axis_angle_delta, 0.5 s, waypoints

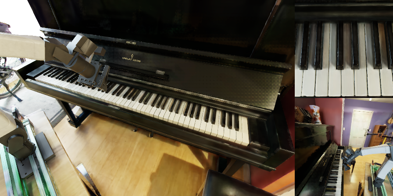R 347 24 120, 52 22 -82, 40 -92 0, 74. Camera 168 -516 548, 47 54 -70, 73 -69 -4

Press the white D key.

position: -0.5 0.0 0.0; rotation: 0.29 0.85 0.43 0.9
